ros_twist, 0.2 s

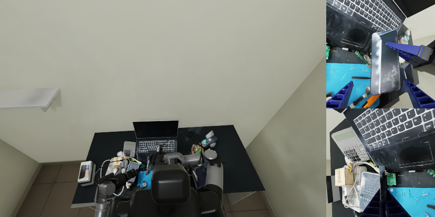R 393 98 190, 51 49 -71, -7 -79 -60, 7. L 309 174 208, 58 -65 -49, -5 -62 78, 85. Camera -97 1 1313, 68 -2 -73, -5 -100 -2

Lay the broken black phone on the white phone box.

right_twist: {linear: {x: -0.004, y: 0.022, z: 0.000}, angular: {x: 0.06, y: -0.01, z: -0.04}}
right_gripper: {position: 0.000}
left_twist: {linear: {x: -0.001, y: -0.017, z: -0.001}, angular: {x: 0.00, y: 0.00, z: 0.00}}
left_gripper: {position: 0.084}
